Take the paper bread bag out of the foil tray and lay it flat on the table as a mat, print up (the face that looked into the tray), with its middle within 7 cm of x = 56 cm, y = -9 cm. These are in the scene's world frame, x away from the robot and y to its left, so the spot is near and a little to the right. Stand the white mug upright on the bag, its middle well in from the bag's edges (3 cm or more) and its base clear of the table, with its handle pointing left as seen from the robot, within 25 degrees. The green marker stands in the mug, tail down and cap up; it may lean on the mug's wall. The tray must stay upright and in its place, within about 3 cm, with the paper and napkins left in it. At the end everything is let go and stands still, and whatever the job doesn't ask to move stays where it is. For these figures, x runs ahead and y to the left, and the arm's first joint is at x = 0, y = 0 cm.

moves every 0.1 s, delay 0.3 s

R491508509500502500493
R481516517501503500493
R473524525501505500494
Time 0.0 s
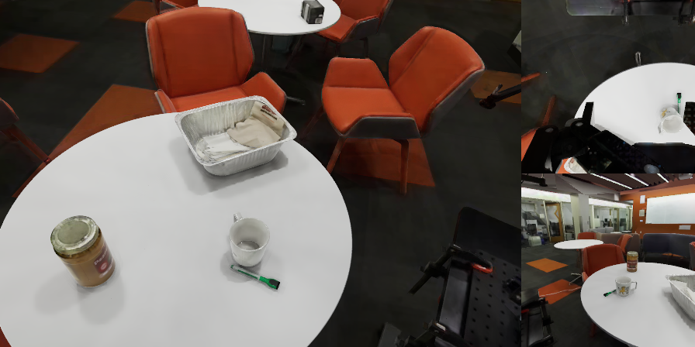C546 R605550356497599511447508416088e691505267

R476522523501505500500
R475524525500505500494
R474523527501506500494
R471525530501506501494
R477520525501505501500
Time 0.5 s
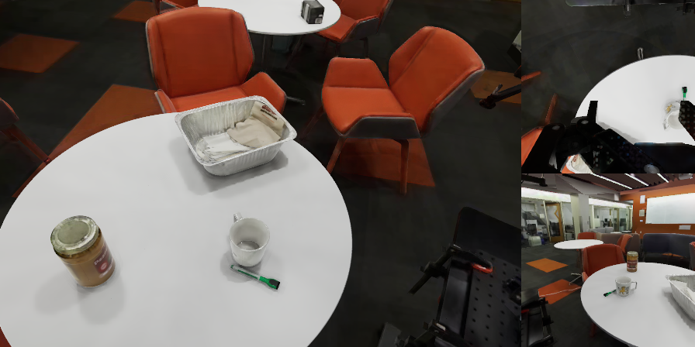C546 R598556362498599511444508417081e686501272

R477521526501506501493
R475521527501506501494
R472522530501507501495
R477517526501506500500
R475517528501506500493
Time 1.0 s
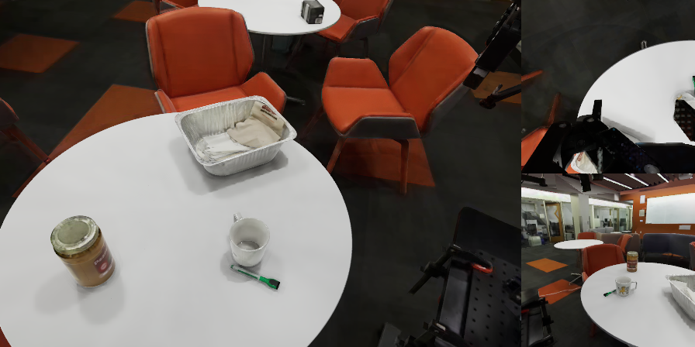C546 R589564369498599512441509420071e678495278

R473518530501506501493
R470520533502507501495
R475516527501506501500
R474518528501506501495
R472519530501506501494
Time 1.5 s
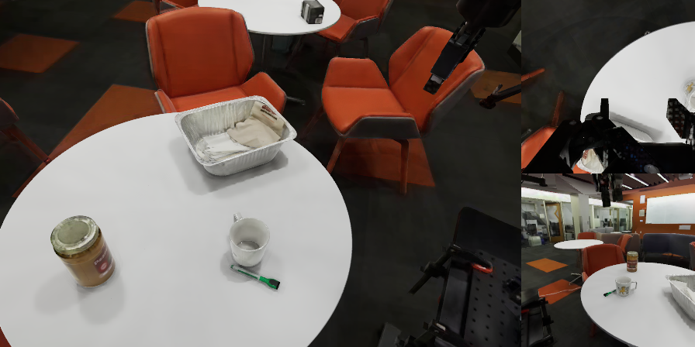C546 R580573377498599514436509424061e668491285

R469521532501506502494
R474517527501505501500
R472519528501506502495
R470520529501506502495
R468522531501507503500
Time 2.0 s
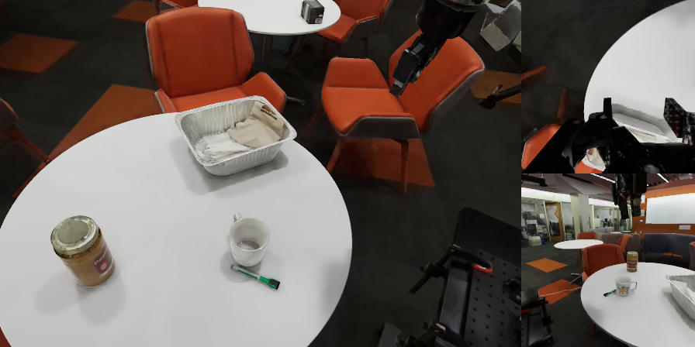C546 R570582387498599516432510428056e656488295

R473518526501506502500
R472519527501506503495
R470520529501506503495
R467522531501506504500
R472518526501505503500
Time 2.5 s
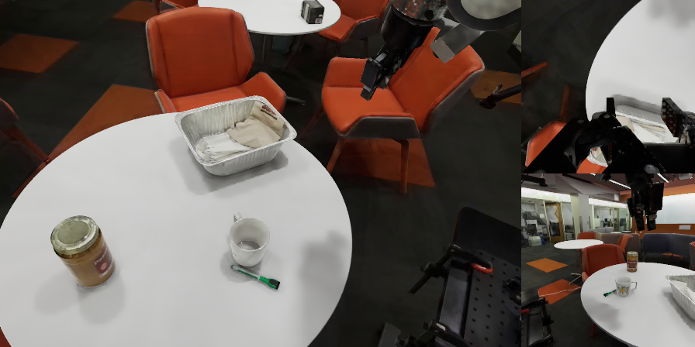C546 R562589395497598517428510431051e646489303

R471520527501506503500
R470521528501506504500
R466523531501507505500
R472519526501506504500
R471521527501506504492
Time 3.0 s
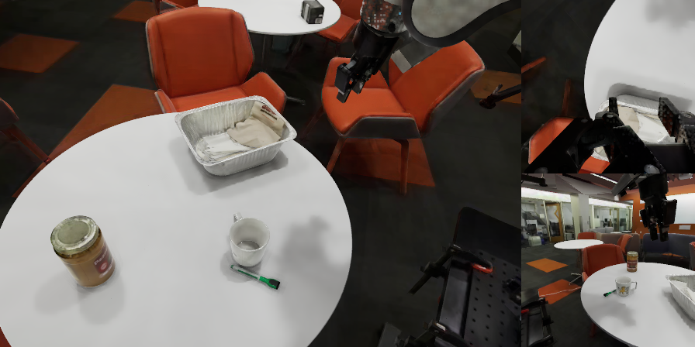C546 R552598404495598520424509436046e635491312

R469521528502506504492
R466523531502506505494
R472519526501505504500
R471521527501505504500
R469522529502506505500
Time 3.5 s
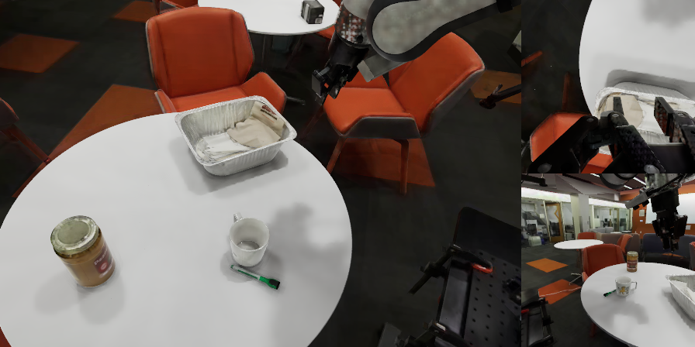C546 R544605412493597522420508440038e626495319

R466524531502506505500
R472520526502505504500
R471521527501505504493
R469522529502506505493
R467522531502506506494
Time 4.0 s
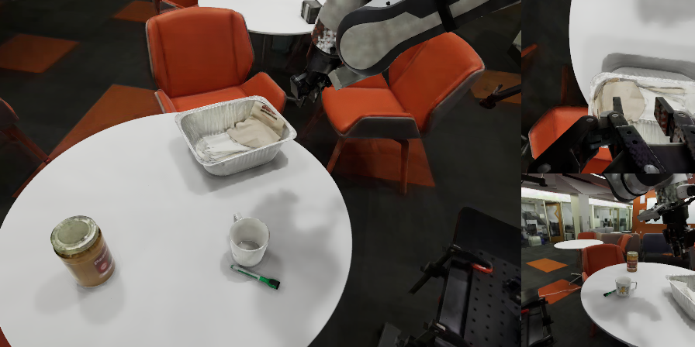C546 R535614420490596525417506444038e616502327

R471520527502506505500
R474519525501505504500
R476516523501505504500
R478512521501504504500
R481510519501504504500
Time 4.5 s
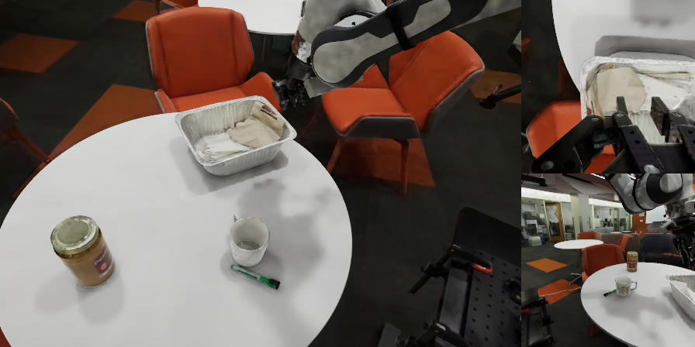C546 R526622428488595527414504448031e608510333

R483508517501503503500
R486507514501503503500
R487506513501503503500
R489505511501503503500
R490505511501503503500
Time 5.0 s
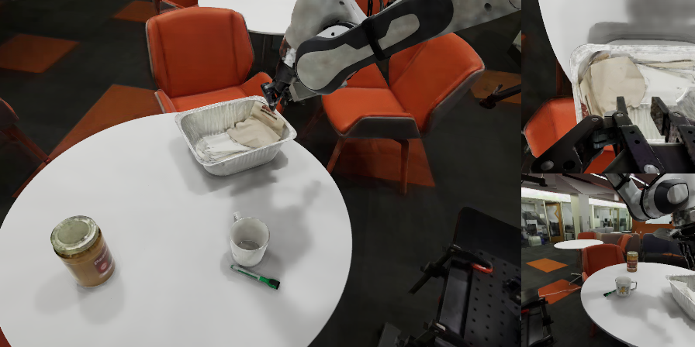C546 R520627434486595529413502451031e603517338

R490504511500503502500
R492503509500502502500
R494501508
R496500505
R497499504
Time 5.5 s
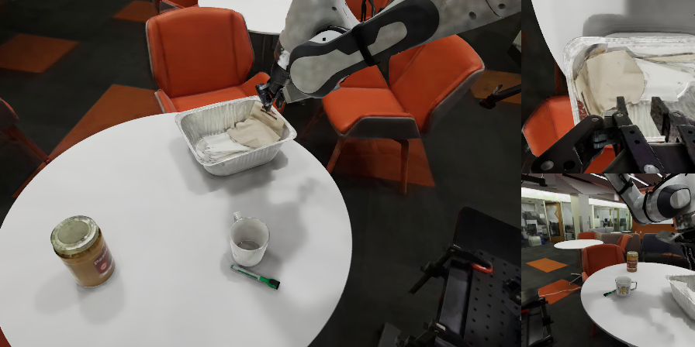C546 R517629436485594530412502453031e601520339

R497499503
R497499503
R498500503
R499500502
hold
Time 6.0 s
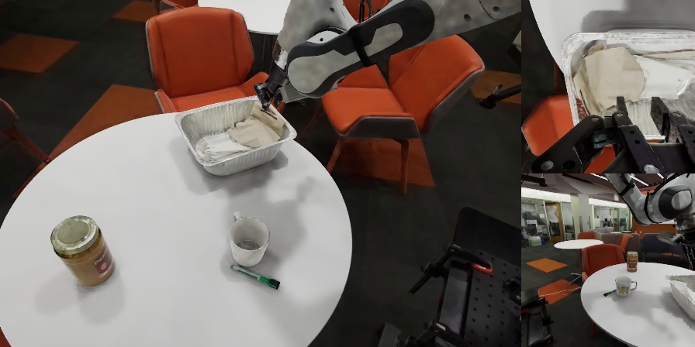C546 R516629437485594530412501453031e601522340

hold
hold
hold
hold
R506509510501500497500
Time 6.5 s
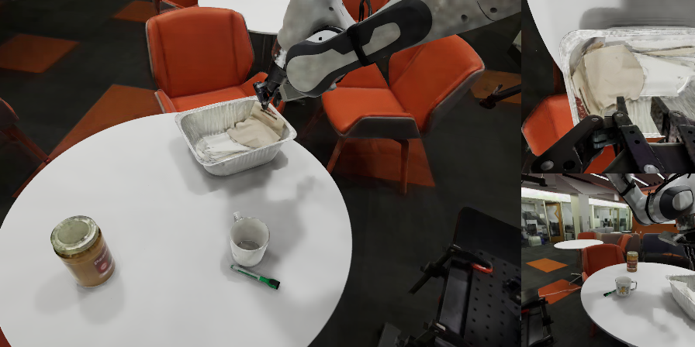C546 R516630438485594530411500454031e600523341

R512517521503500495500
R516524531504500493500
R518529538505499491500
R517530540506498490500
R516529541506497490500
R515529540506497490500
R514528538505497490500
R512525535505497491500
